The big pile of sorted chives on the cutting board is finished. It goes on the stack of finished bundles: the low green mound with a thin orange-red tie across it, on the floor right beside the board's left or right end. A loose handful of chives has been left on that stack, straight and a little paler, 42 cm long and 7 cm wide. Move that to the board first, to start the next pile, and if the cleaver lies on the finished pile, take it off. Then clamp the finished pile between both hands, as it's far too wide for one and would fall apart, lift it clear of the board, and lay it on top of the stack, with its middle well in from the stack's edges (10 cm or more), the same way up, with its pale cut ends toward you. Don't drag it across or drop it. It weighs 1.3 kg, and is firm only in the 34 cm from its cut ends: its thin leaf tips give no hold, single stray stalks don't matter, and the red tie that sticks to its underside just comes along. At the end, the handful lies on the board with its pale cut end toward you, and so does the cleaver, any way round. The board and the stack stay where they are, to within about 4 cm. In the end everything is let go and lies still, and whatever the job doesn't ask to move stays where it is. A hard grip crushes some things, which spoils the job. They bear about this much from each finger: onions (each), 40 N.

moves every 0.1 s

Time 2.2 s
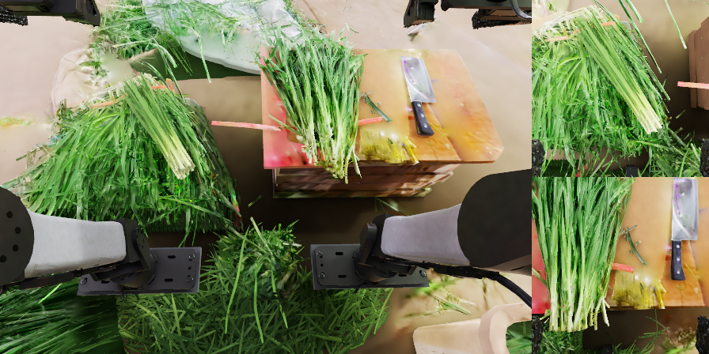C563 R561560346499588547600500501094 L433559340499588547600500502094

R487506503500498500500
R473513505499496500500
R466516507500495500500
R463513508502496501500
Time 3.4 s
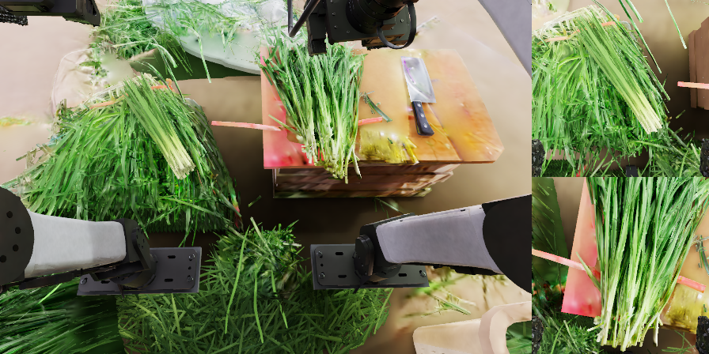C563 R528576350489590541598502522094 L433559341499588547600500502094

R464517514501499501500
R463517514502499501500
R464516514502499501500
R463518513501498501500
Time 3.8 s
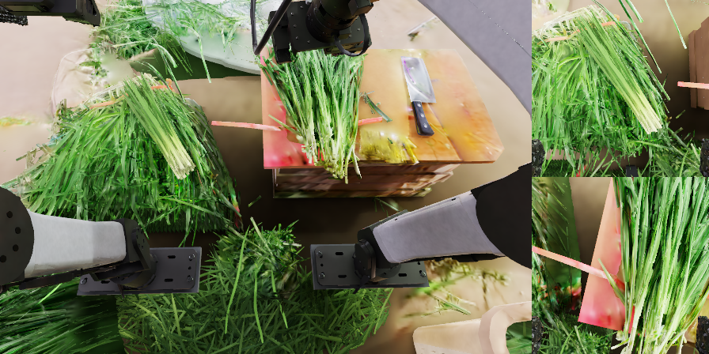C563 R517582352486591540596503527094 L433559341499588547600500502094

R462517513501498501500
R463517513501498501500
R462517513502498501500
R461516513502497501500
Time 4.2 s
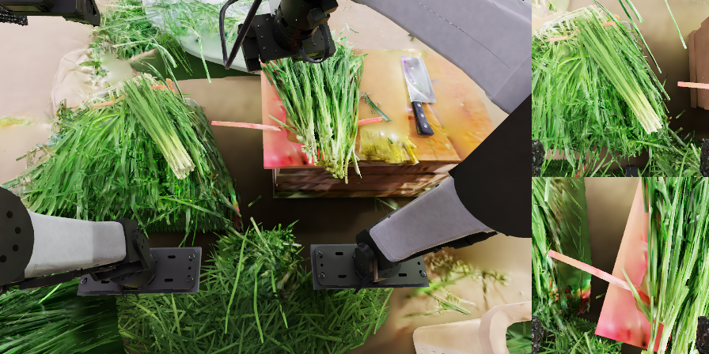C563 R506588354484591537595503532094 L433559341499588547600500502094

R462514513502497501500
R460514514502497502500
R458511515503497502500
R458507516504497503500
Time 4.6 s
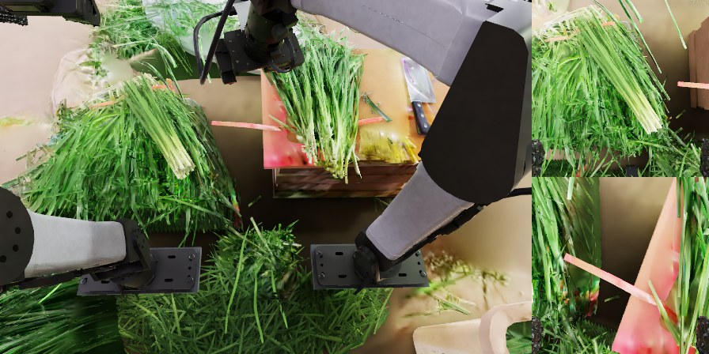C563 R495596356483593534593503537094 L433559341499588547600500502094

R456506516504497504500
R456508516504497503500
R457508516503497503500
R455510515503496503500
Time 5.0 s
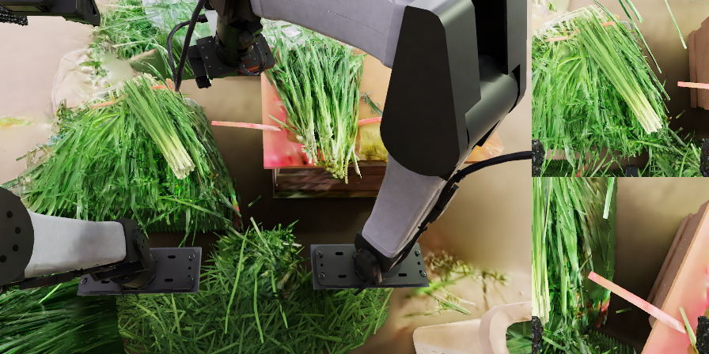C563 R482601359480592533590504543094 L433559341499588547600500502094

R455510514502496503500
R457510513502496503500
R456512511502496503500
R455515510501495503500
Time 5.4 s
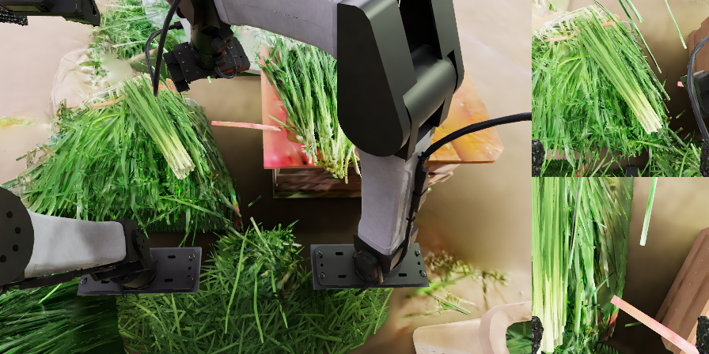C563 R470607362478592532587504548094 L433559341499588547600500502094

R456515509501495504500
R455518508501496504500
R456520506500497503500
R457519505500497503500
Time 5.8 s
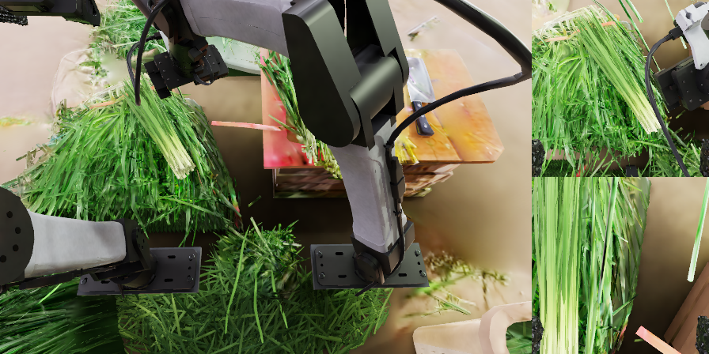C563 R459614364476592531585504552094 L433559341499588547600500502094

R456521504501499503500
R459523502501500503500
R461522503501501503500
R471516503501501503500
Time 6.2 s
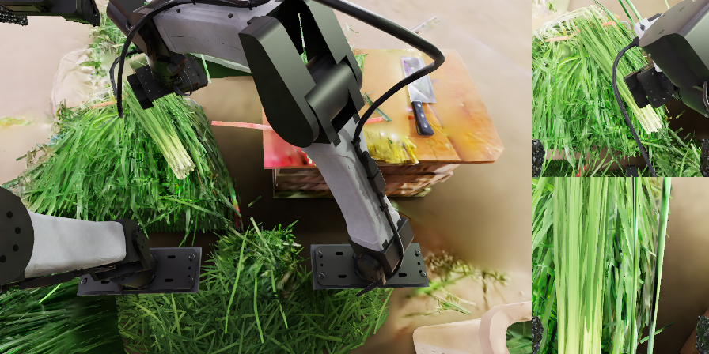C563 R448622364475592529584506555094 L433559341499588547600500502094

R476513503501502502500
R479510504501502502500
R478510504502502502500
R481512501
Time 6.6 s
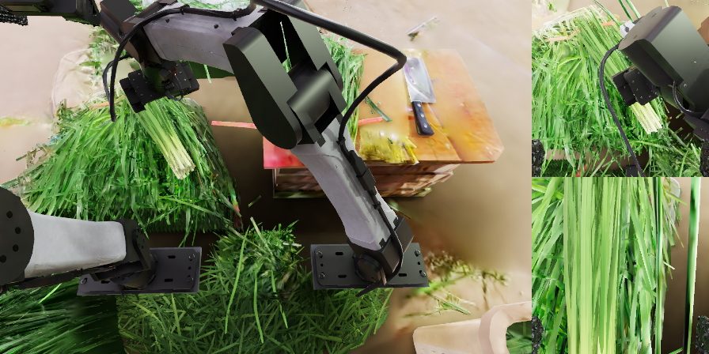C563 R443625364474592529584507554094 L433559341499588547600500502094

R484512500
R485510502
R486508504
R487507504
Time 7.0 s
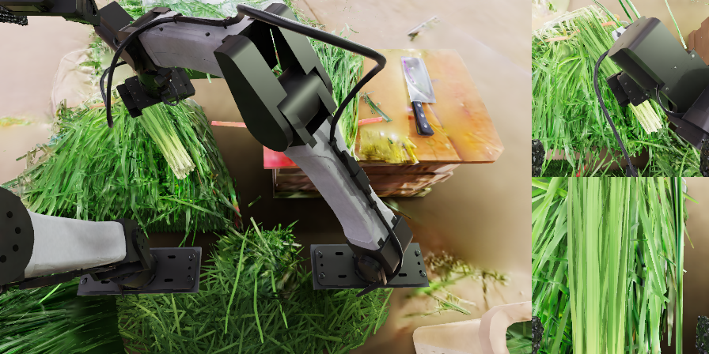C563 R441628364474592529584507554094 L433559341499588547600500502094

R486507503
R487507502
R489506501
R492504501
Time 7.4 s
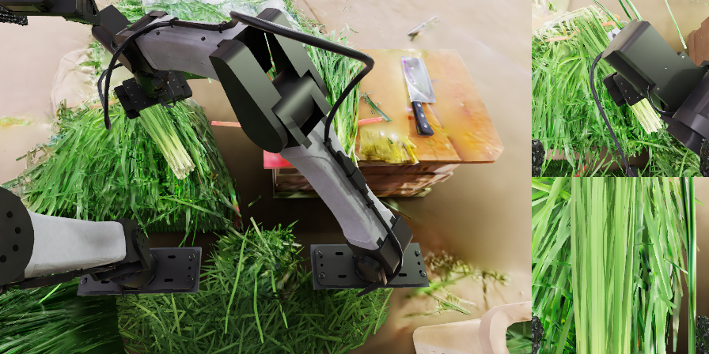C563 R439630364474592529584507554094 L433559341499588547600500502094

R493503502
R493503503
R493503502
R495503501
